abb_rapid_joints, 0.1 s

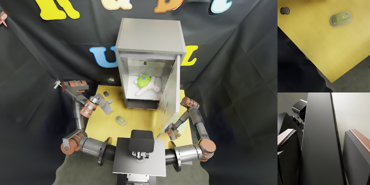R joints -19 80 -54 -104 59 -108 -18, 147 -198 483, -14 50 85, 95 33 -3, 31. L joints -39 71 -32 -111 -127 119 -72, 264 256 583, 31 3 -95, -69 -68 -25, 72. Camera -87 17 1396, 51 2 -86, 6 -100 2
T_ROB_R: MoveAbsJ [-19.0,79.5,-54.4,-103.5,59.4,-107.7,-17.6], vmax, fine, tool0;
T_ROB_R: g_MoveTo 30.9;
T_ROB_L: MoveAbsJ [-38.7,71.3,-31.7,-110.6,-126.8,119.2,-71.9], vmax, fine, tool0;
T_ROB_L: g_MoveTo 72.0;

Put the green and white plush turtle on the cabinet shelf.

T_ROB_R: g_MoveTo 24.8;
T_ROB_L: MoveAbsJ [-39.1,70.3,-34.1,-112.8,-126.3,120.4,-74.4], vmax, fine, tool0;
